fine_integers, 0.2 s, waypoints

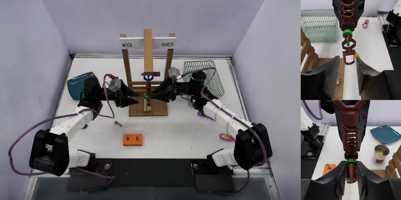R 260 -10 292, -3 100 -1, 100 3 -1, 16. L 257 72 261, 3 -100 0, -100 -3 1, 29. Camera -165 14 956, 51 -1 -86, 0 -100 1
25993,-987,29197,-11943,-12286,-11757,1636,25742,7194,26142,12310,-11883,12282,2937

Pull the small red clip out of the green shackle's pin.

25972,-1055,29146,-11964,-12275,-11732,2782,25743,7194,26144,12309,-11883,12283,3000
